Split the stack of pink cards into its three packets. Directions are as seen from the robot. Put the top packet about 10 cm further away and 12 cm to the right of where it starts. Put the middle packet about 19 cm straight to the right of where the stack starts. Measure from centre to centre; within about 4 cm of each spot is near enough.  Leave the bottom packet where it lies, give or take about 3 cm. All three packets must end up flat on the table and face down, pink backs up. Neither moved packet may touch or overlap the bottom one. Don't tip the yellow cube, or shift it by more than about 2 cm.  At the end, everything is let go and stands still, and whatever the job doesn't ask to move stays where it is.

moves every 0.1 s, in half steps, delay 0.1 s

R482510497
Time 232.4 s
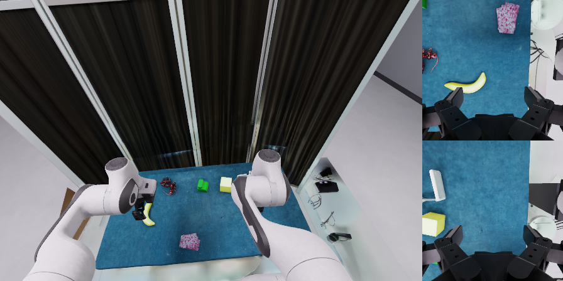C545 R540702343498600501506502400085e545618224 L416703337500600499503499400085e420618219

R463522491
R443534488
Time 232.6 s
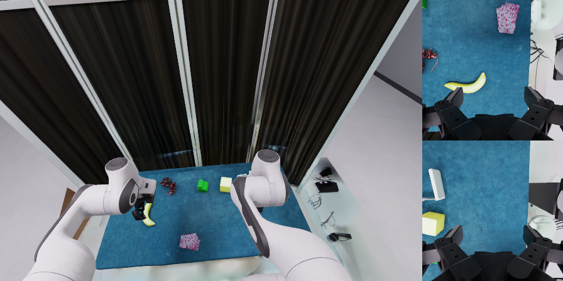C545 R538703343498600501506501400085e546618224 L416703337500600499503499400085e420618219

R441538485
R445534486
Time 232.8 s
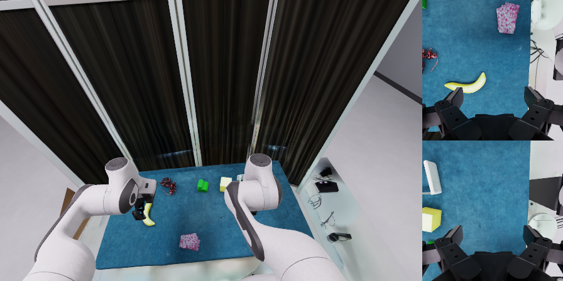C545 R532707341499600501506501400085e546618224 L416703337500600499503499400085e420618219

R445534488
R441536487
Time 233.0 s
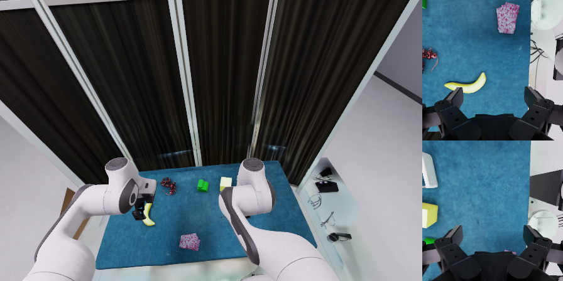C545 R526710340498600501506501400085e546618224 L416703337500600499503499400085e420618219

R443538490
R443538488
